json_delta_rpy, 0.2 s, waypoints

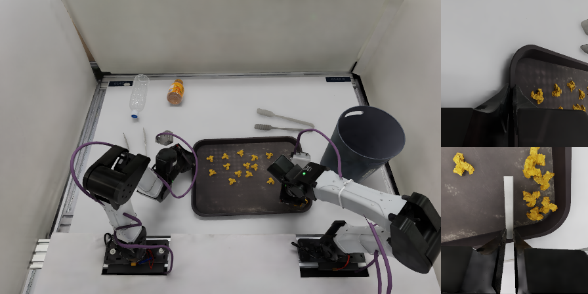R 157 -185 55, 37 -9 -92, -21 -98 1, 8. L 344 143 21, 86 -30 -41, 2 -79 62, 7. Camera -179 21 945, 52 2 -86, 0 -100 -2

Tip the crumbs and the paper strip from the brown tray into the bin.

{"right": {"position": {"x": 3.6, "y": 2.3, "z": 2.7}, "rotation": {"roll": 0.2, "pitch": -0.9, "yaw": -0.2}, "grip": 0.00}, "left": {"position": {"x": -1.2, "y": -0.4, "z": -4.5}, "rotation": {"roll": 0.3, "pitch": 0.6, "yaw": -0.4}, "grip": 0.00}}
